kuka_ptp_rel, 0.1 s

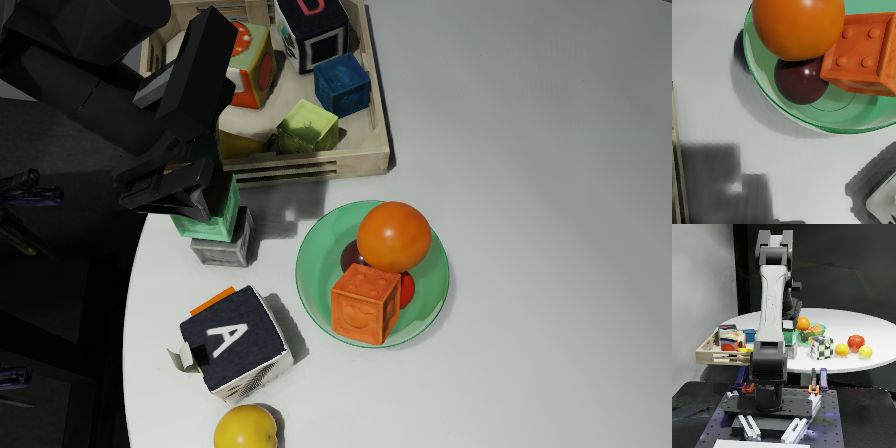R joints 3 128 96 -23 9 11, 531 7 120, 59 -13 -79, -19 -98 2, 49. Camera 645 -240 543, 2 43 -90, 100 -7 -1

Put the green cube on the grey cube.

PTP_REL {A1 -0.26, A2 0.12, A3 -0.31, A4 0.22, A5 -0.37, A6 -0.05}
GRIP(8.3)
